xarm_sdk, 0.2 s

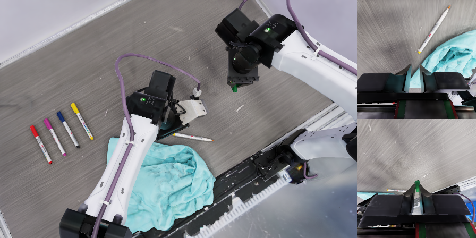R 263 -261 115, 14 -12 -98, -55 -83 3, 13. L 262 -19 60, -15 -26 -95, -98 18 10, 25. Camera 157 2 752, 16 -10 -98, -53 -85 0
right.set_servo_cartesian([263.2, -261.4, 114.8, 178.5, -10.4, -33.2])
right.set_gripper_position(125)
left.set_servo_cartesian([262.3, -19.0, 59.8, 173.8, -16.3, -98.5])
left.set_gripper_position(244)

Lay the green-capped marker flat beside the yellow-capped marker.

right.set_servo_cartesian([269.5, -262.5, 120.8, 179.6, -10.0, -31.7])
right.set_gripper_position(0)
left.set_servo_cartesian([215.8, -64.5, 54.2, 170.3, -23.3, -121.9])
left.set_gripper_position(240)
